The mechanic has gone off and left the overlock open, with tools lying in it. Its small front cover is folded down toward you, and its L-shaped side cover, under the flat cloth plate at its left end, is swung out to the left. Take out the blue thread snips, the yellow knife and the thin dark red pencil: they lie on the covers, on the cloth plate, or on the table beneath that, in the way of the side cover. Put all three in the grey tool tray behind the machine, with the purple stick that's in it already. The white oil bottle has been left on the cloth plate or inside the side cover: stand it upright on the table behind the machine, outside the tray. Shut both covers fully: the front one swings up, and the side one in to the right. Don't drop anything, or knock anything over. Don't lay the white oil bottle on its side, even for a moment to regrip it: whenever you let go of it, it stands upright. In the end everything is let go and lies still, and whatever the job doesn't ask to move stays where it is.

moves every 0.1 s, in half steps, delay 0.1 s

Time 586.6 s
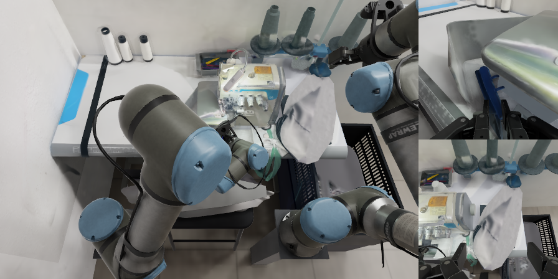C560 R602627389501589547600499499087 L503722388449560562574494567020

L500500500500500500480
L509492488500500500480
L518486475
L532476460500508500490
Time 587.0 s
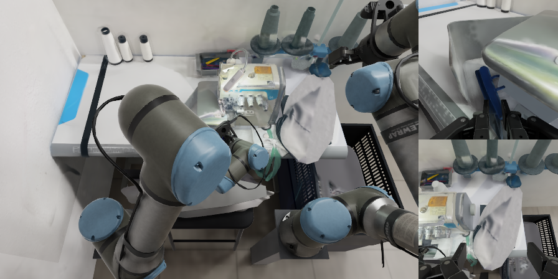C560 R602627389501589547600499499087 L504722387449560562574494567020

L538472454500514500490
L537474452500518500490
L533480457500516500490
L520488474500510500490
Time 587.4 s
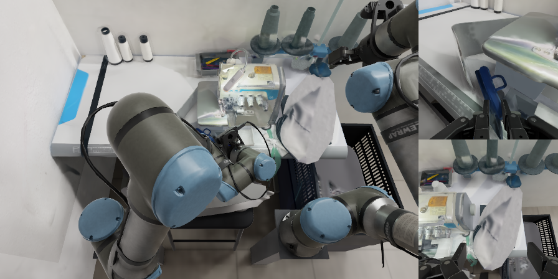C560 R602627389501589547600499499087 L510718379454560565579494561020

L510494489
hold
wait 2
L507490484500508500490
L515480470500514500490
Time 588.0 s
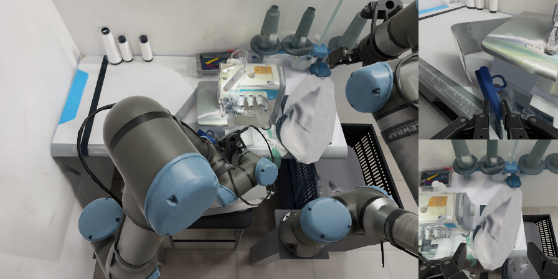C560 R602627389501589547600499499087 L512717377456560567581495558020

L524460446499530498490
L527448432498538497490
L508422439496548498490
L488404456497548499490
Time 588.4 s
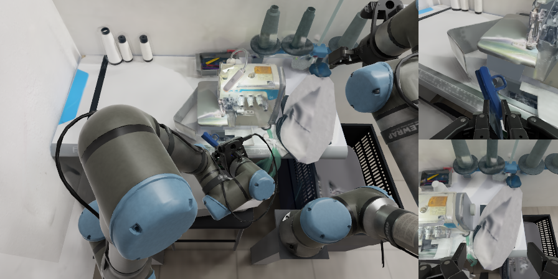C560 R602627389501589547600499499087 L516709367470561573591494542020

L454390481498540501490
L436390494497530499490
L411400518497514499490
L400410532500506500490
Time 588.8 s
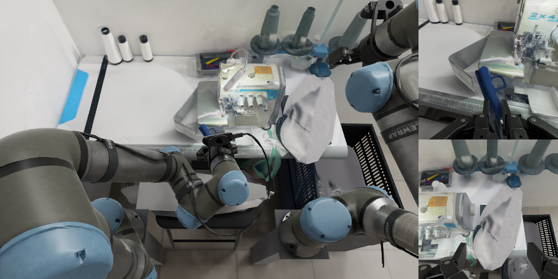C560 R602627389501589547600499499087 L508690364488563577598494519020

L416440569501514502490
L441462596501528502490
L474492628500540500490
L492506638502542499490
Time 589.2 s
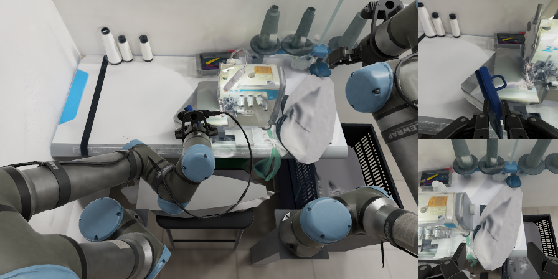C560 R602627389501589547600499499087 L494679377498562578600495507020

L502520648500544500490
L502520648500544500490
L500518649502544499490
L500518649502544499490
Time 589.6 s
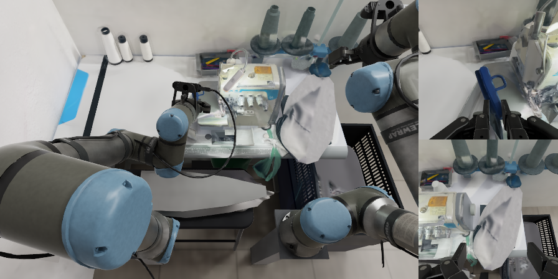C560 R602627389501589547600499499087 L494682404520562576598494479020

L502518648503544501490
L503518650501546502490
L510522645500546500490
L517524646502546499490
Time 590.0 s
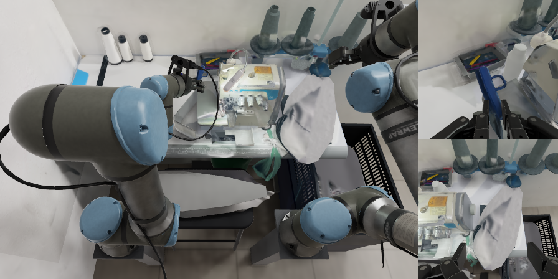C560 R602627389501589547600499499087 L495686431541561567587495452020

L530530640502550499490
L538534638502556499490
L548538635500558500490
L555540630499558498490
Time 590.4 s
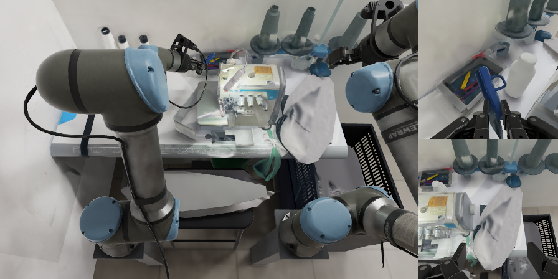C560 R602627389501589547600499499087 L501691457561561551567494426020

L559540626500556500490
L560540620501556497490
L550540599502546499490
L537540578501536497490
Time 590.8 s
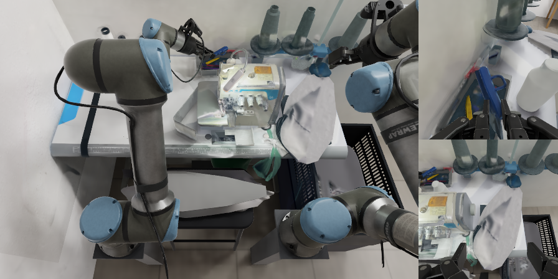C560 R602627389501588547600499499087 L511698480576560526537494407020

L521544539500518500490
L510546517500508500490
L503534498
L502518499
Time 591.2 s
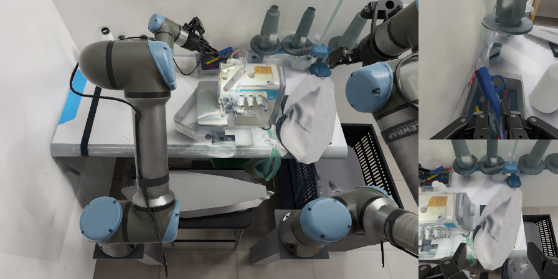C560 R602627389501588547600499499087 L515705487578560517525494403020

hold
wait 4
L497512499
L497524499
L495534499
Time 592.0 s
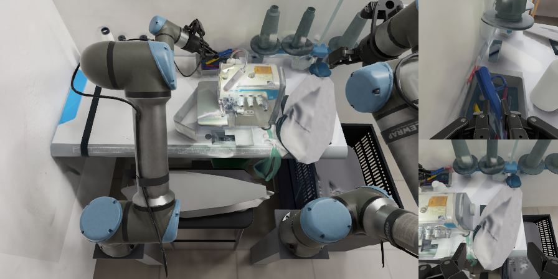C560 R602627389501588547600499499087 L515708487578560517525494403020

L495536499
L495530499
L496524500
L496512500
